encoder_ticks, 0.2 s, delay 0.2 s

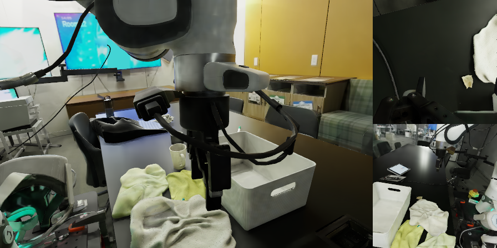R joints -10 -13 -11 -142 -8 128 -6, 401 -174 302, -7 -5 -100, 19 98 -6, 88. Camera 271 -438 517, 36 88 -30, 92 -39 -6
1930,1899,1921,427,1955,3503,1984,88

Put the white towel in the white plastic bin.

1952,1887,1949,380,1963,3538,2031,88
